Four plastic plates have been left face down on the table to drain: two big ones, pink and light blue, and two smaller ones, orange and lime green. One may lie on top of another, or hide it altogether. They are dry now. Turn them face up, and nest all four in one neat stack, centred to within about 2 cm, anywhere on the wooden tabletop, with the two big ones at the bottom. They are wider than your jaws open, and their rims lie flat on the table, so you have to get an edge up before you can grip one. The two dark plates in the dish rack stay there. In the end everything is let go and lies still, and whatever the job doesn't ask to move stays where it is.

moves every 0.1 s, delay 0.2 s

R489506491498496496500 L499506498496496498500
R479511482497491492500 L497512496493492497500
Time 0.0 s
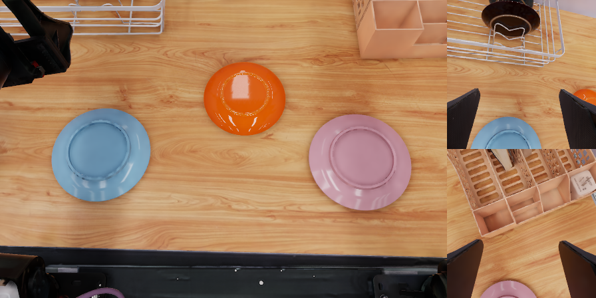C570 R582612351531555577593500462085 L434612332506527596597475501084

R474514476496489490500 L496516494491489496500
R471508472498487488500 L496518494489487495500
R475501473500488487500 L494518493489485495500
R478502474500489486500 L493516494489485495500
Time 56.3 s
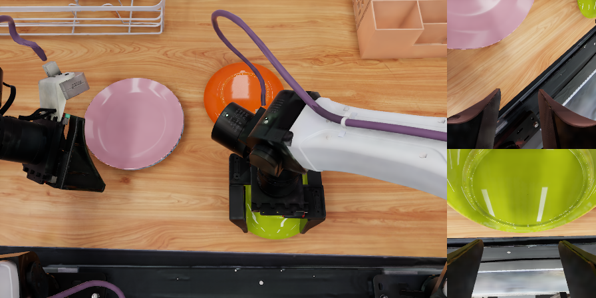C570 R517667278502599489600498499084 L449652292564576510573443462038

R506486544513498499500 L505510500514503520500
R505490547514497499500 L506509503515502519500
R504493551514496498500 L509508504516503518500
R503496541512496498500 L505505509515500515500
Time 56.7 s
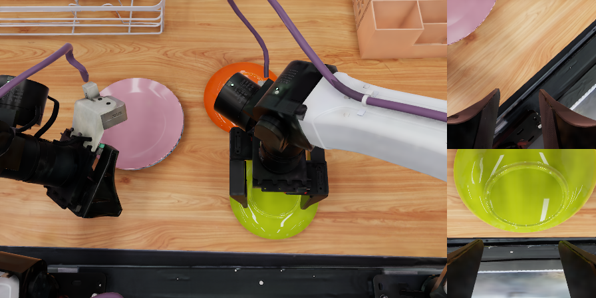C570 R517662286501600497600499498084 L455653285556583509573457448040

R503497543512496498500 L506504511516499514500
R501496545513496499500 L508503512518499514500
R499494554515496500500 L513503508519502514500
R498494548514497501500 L510501512518499511500
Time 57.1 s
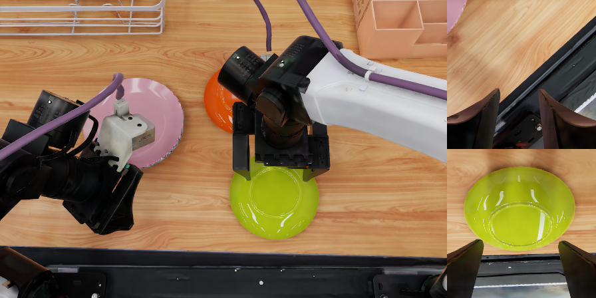C570 R519662298503600507600497499084 L460655280546588510572470437040

R499495533511497500500 L515501512521499512506
R498496518508497500500 L521501510523501513506
R497495512506497500500 L531501505526506515506
R497496511505497501500 L536499506527506515500
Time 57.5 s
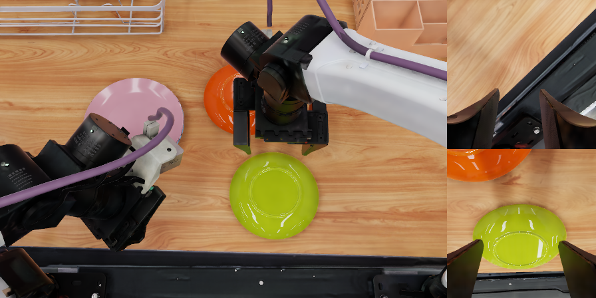C570 R519661309503599515600498498084 L464656277538592512569480430041

R497495511505497501500 L542493512530505512500
R496496510504497501500 L549489514531505508500
R496496509504498501500 L553488514531506507500
R497496507503499501500 L555489513531507506500
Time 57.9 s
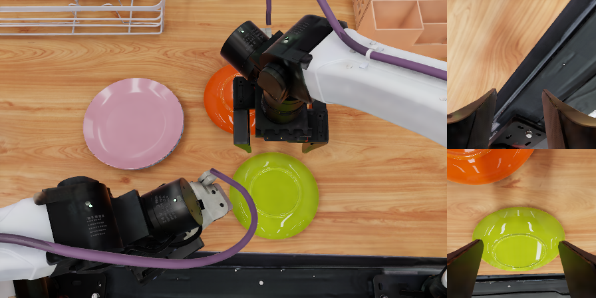C570 R519661310503599516600497500084 L473661268519597517553504415047

R499498504 L557489513530508506506
L555489512529510507506
L541487515525506504500
L541486515524507504500
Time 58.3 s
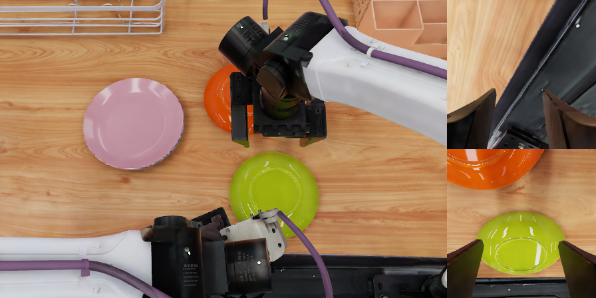C570 R518660312502598519600498501084 L487662265510595531538525411050

L542486514525509505500
L539486513523509504500
L542488511523511505500
L537486512522511505500
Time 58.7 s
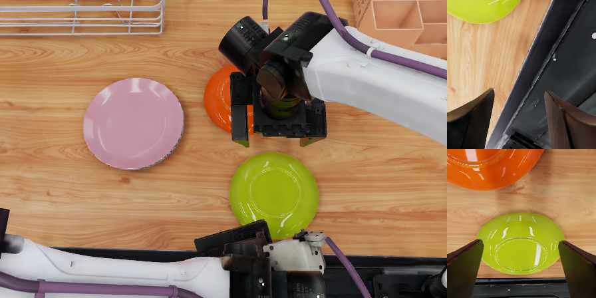C570 R518660312502598520600498501084 L497662265504592539529536412052

L539484513522511505500
L531485513519509502500
L525484513519508502506
L522483513518508501506
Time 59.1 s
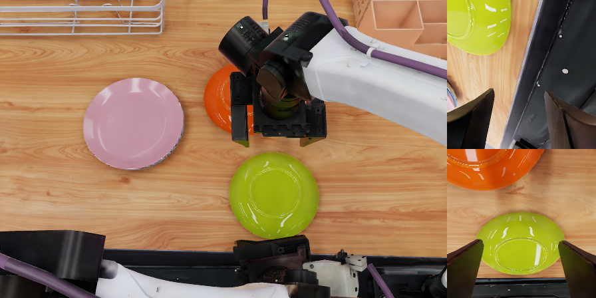C570 R518660312502598520600498501084 L509664264501588548516547413052

L526483511518508501500
L525485510517508500500
L522484510516507500500
L520484511516507499500
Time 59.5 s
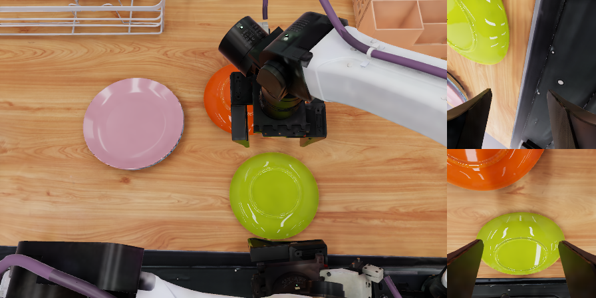C570 R518660312502598520600498501084 L513664264499585552509552415058

L520483511516506499500
L521484510516506499500
L520484510515506498500
L516484510514505497500
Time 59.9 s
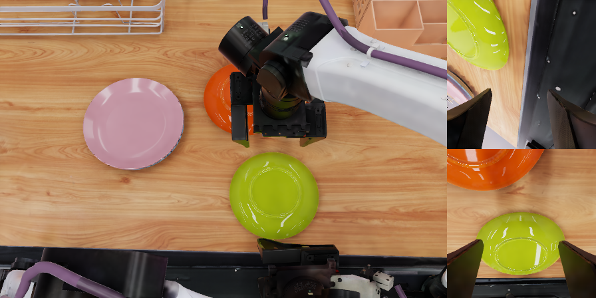C570 R518660312502598520600498501084 L516665264498584554504554416058

L513484510514505497500
L513483510513504496500
L514484510513504495500
L513484510513504495500
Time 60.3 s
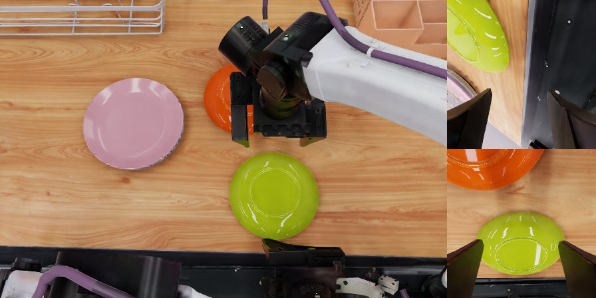C570 R518660312502598520600498501084 L517665264497583556501556417058

L513484510513504495500
L513485509512503495500
L510488509510502496500
L506491510509501497500
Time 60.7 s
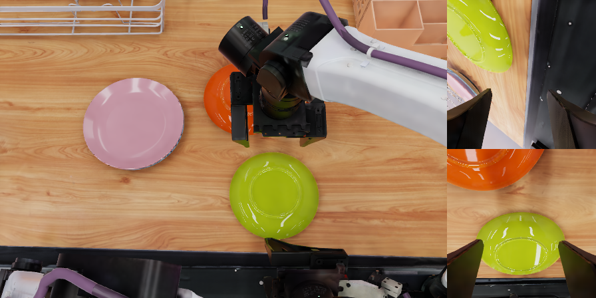C570 R518660312502598520600498501084 L518664264498582558500558418058

L502495509507501499500
L501497507505500499500
L500499504
L500500502
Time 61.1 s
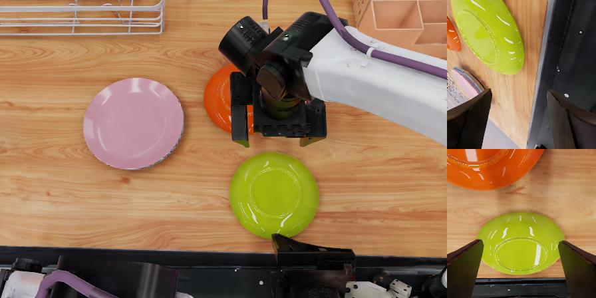C570 R518660312502598520600498501084 L520661265501578563500563422058

hold
L499502500
L499502500
L499502500
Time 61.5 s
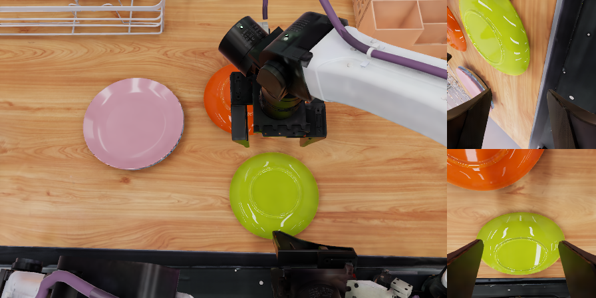C570 R518660312502598520600498501084 L521660266502575566500566425058

L499502500
L499502500
L498502500
L498502500
L498502500
R500511502501500500500 L499509502502500501500
R501523505503500500500 L500516504504500501500
R501533507504500500500 L502522506507500500500
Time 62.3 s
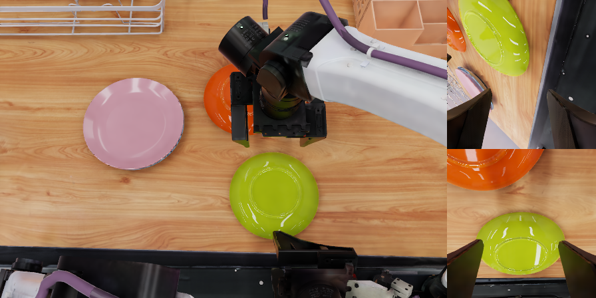C570 R518660312502598520600498501084 L521661266502575566501566425058

R503542507504500499500 L503524509509500500500
R504541506504500498500 L504519510508500498500
R504538506503500498500 L505514510507500497500
R504528504503500498500 L504510509503499497500
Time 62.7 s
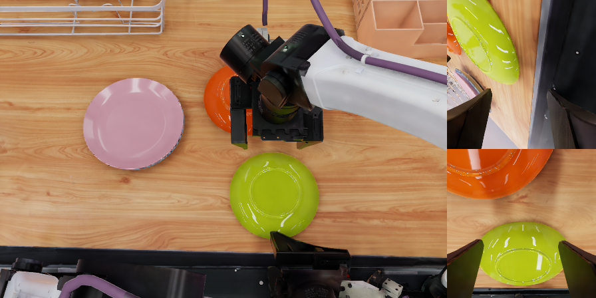C570 R517665313500598522600500501084 L520667267500573568498568427058

R504520501502500498500 L504508507501499497500
R505514498502500497500 L503506504
R506511495501500497500 L502504502
R508510492500500496500 L501503500
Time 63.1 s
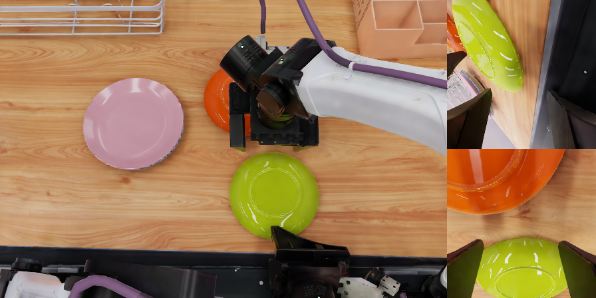C570 R517671314499597524600501501084 L521669270501568573499573432058

R507509489500500497500 L501503500
R506508485501500497500 L501503500
R506507481 L501503500
R505504481 L501503500
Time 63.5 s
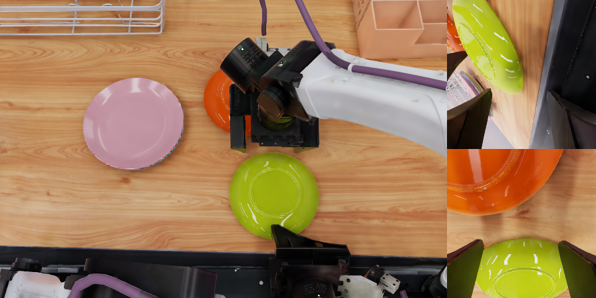C570 R517672313500597523600500500084 L521669270501568573499573432058

R503501483 L501503500
R503501483 L500503499
R503503482 L499502499
R504504481 L499502499
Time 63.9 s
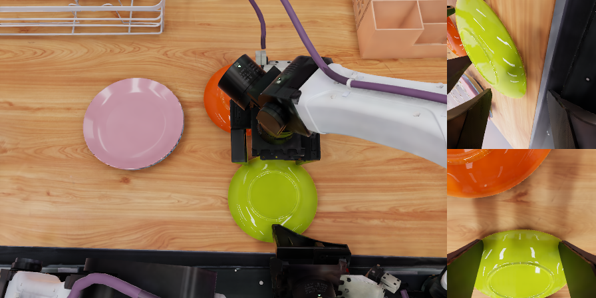C570 R518672308501597523600498501084 L521669271502568573500573432058

R504504480 L499502499
R505505485 L499502499
R505505489 L499502499
R506506494 L499489500504500501500
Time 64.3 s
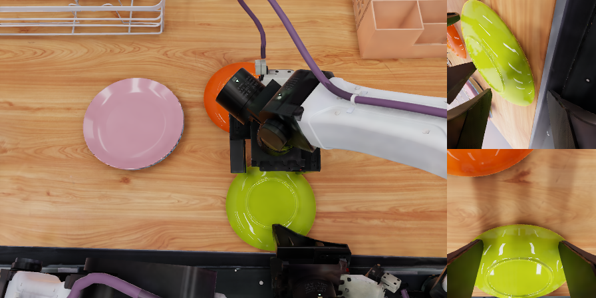C570 R517672303501597524600499501084 L521669271502568573500573432058

R506506495 L499477500508500501500
R506506495 L500467501513500500485
R506506495 L502457503517500499485
R506504495498500498500 L505450506520501497473
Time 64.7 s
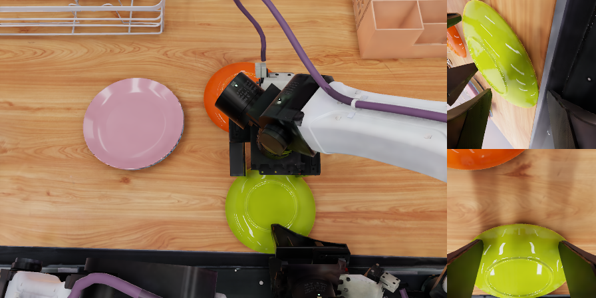C570 R517672302501597525600499500084 L521669271501568573499573432056

R505504494495499498500 L504444513522502497483
R504503494491499498500 L504444520520502498472
R504503493487499498500 L504442527518502498482
R504503495483499498500 L506439534515502498476
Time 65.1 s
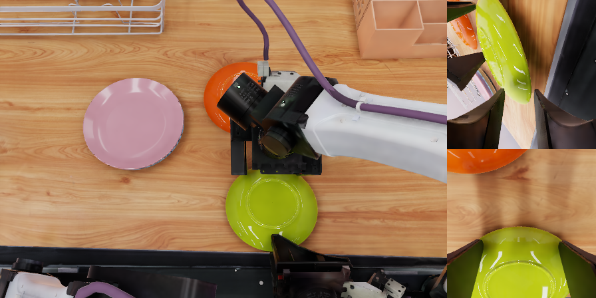C570 R518671303500596527600500500085 L521664269500564577500577436029

R504504495480498498500 L506437538512501496486
R505499502482497498500 L507435542510501495488
R506494507485496498500 L507435544509501494489
R513483512490496498500 L508434536505501494490
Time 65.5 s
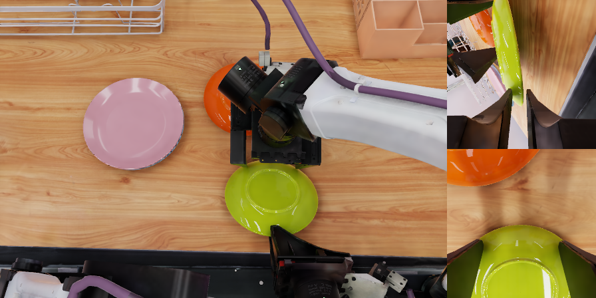C570 R517670307500598522600500497085 L520657274499558581496581442011

R519473517494495497500 L507433526501501495492
R520472515497495497500 L507443516501501495492
R518474516499496498500 L504453508501502496493
R513478514501496499500 L500462503502502497494
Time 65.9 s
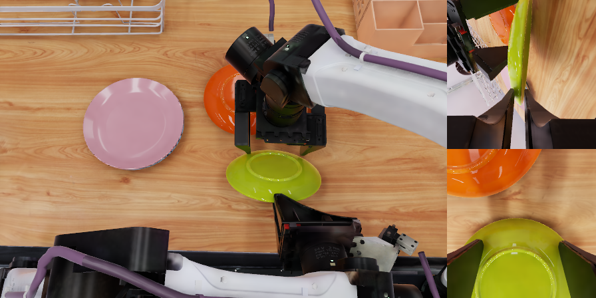C570 R520666311501599515600499497085 L521647284499558581498581442007

R509479512502496500500 L499467502503502497495
R507479512503496501500 L500467503503501496495
R505479513504497501500 L501467503504501495495
R505479514504498501500 L501469503504501495495
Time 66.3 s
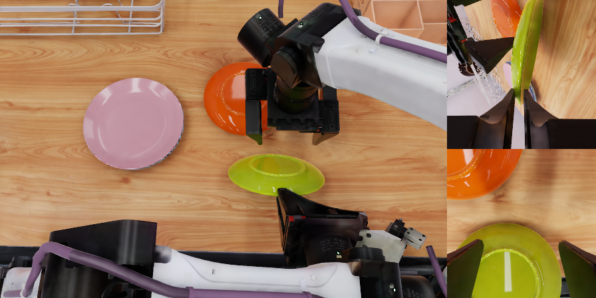C570 R524663314503599514600497499085 L521645284499559580497580440006

R504480514504498501500 L501475503504501495495
R505481515504498501500 L500485503504500497495
R505482513504498501500 L500495503503500500495
R504484512504498501500 L501501502
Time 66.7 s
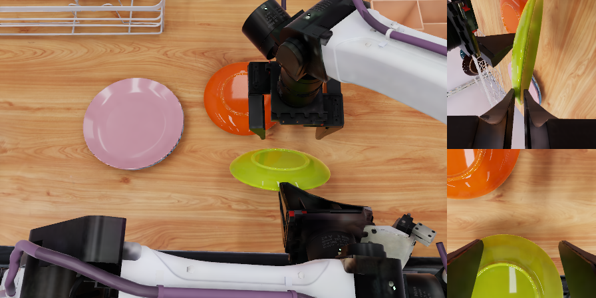C570 R525660315503599515600497499085 L521638285502559580500580441006

R503485510504498501500 L501503502
R502486510504498501500 L502504501
R501487509504498500500 L501505500
R501488509503498500500 L502506499
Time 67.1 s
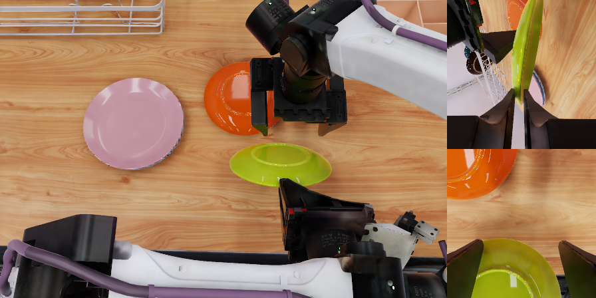C570 R525659316502599515600498500085 L521635285502557582501582443006

R501489509503499500500 L501506500
R501492506 L501506500
R502497502 L501506500
L501505499
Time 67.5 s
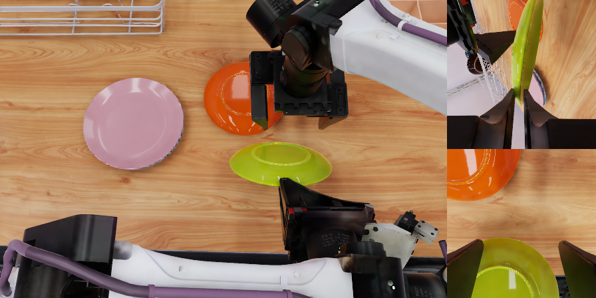C570 R525656318502598518600498501085 L521635285502557582501582443006

L501504499
hold
hold
hold
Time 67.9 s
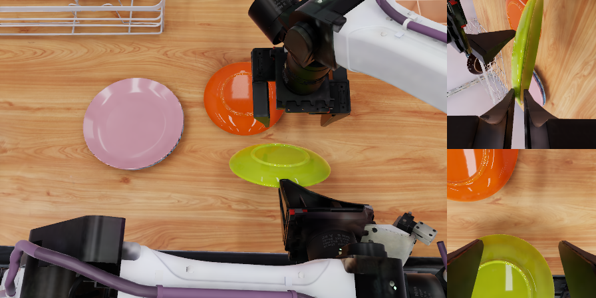C570 R526655319502598519600498501085 L521636285501557582499582443006

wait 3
L491495504496496494495
L482491508491493488495
L474487510487490482495
L467482512484488478495
L469478510482487474495
L472482506481488474495
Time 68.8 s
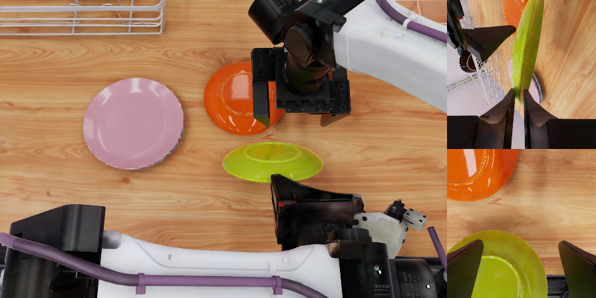C570 R526655319502598519600498501085 L519637287501559581504580441006

L473489504480488475495
L473494503480489476495
R493503514503500500500 L477497502481490477495
R487504527507500500500 L481498500482491478495
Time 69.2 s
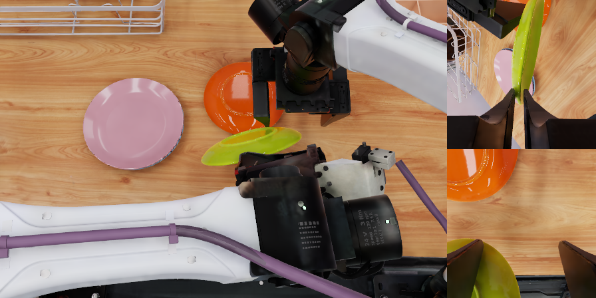C570 R526655319502598519600498501085 L507628293505569572532568434006

R481505538510500500500 L486498498484493479495
R477508546512500500500 L488500498484493480495
R477509549513500500500 L488501498484494480495
R479508548513500500500 L489500498485494480495
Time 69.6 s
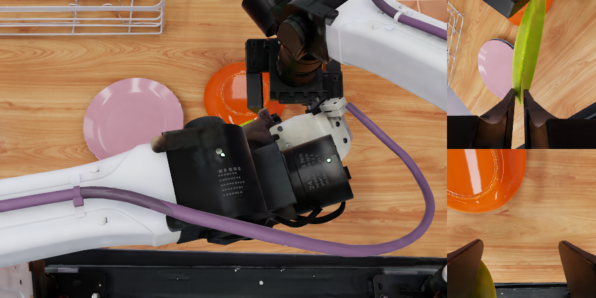C570 R523656325502597523600498501085 L499625297510576565549553431006

R478507550514499499500 L489500498485494479495
R478506550514499499500 L490500498485494478495
R478506550514499499500 L492501498486495479495
R478507550514499499500 L493501498486495478495
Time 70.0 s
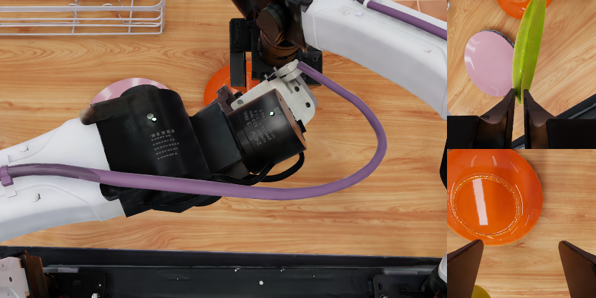C570 R516658337501594534600499500085 L492625299515580558562539431006

R478507550514498499500 L495501497486495478495
R478507549514498499500 L496501497486496478495
R484505536511498499500 L494501499485495475495
R491504523508499498500 L492501500484494473495
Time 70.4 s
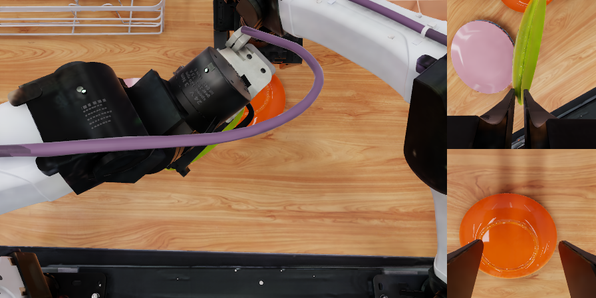C570 R510659350501590544600499500085 L484625302520583552572523435006

R496502512505499498500 L490500501483493471495
R496501509504499499500 L492498502484493470495
R495501508503499500500 L495497501484495469495
R495501508503499500500 L496497501484496468495
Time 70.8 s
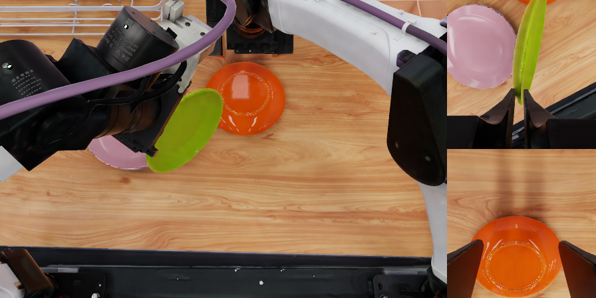C570 R508660355501587549600498500085 L476626305526585546582506443006

R495502507 L496496501485496467495
R496502505 L497495501486497467495
R498502501 L498495501487498467495
L499494502488499466495
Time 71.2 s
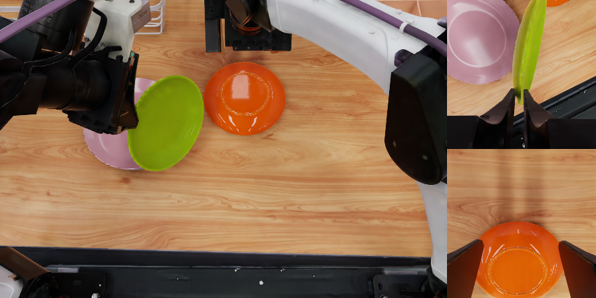C570 R507660357501586551600499500085 L465628309538584539589478461006

L498496503489499466495
L498499504489499466495
L498503504488499466495
L497503505489498466495
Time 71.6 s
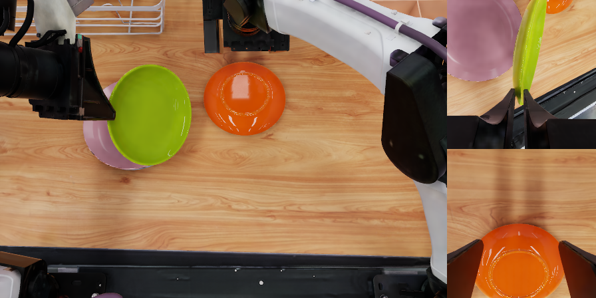C570 R506661358501586552600498501085 L456629312550578536586455477006

L496502505490498466495
L496502505491497465495
L495501505491496465495
L495502504491495464495
